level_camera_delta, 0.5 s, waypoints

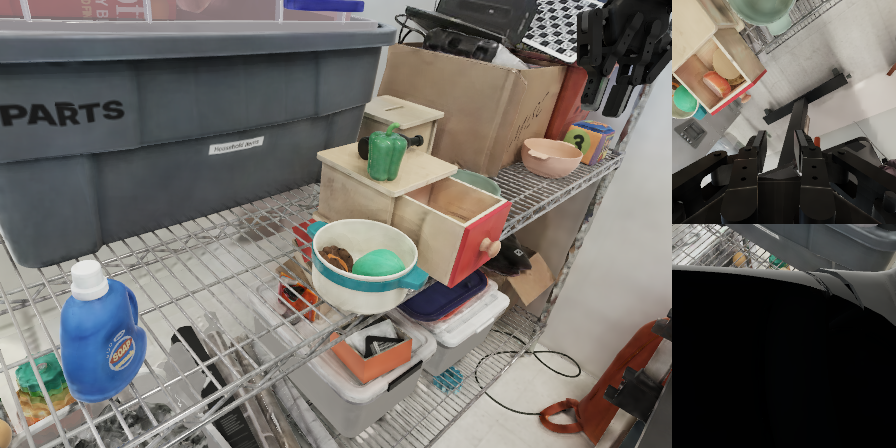R 330 106 520, -15 95 -28, 97 20 15, 26. Camera 346, 5 51 86, 100 -9 0

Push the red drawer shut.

R438609474554459514501
